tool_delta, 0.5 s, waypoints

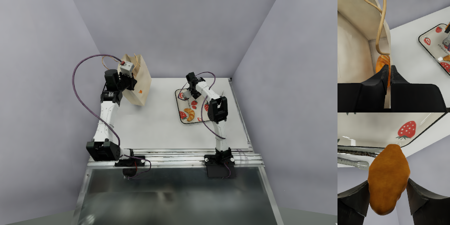R 262 852 721, 32 85 42, -59 -18 79, 62. L -207 613 583, 38 31 87, 91 3 -41, 3. Camera 972, 0 86 50, 100 0 0

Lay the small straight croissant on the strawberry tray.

R563493515500504500498 L499500500500500501497
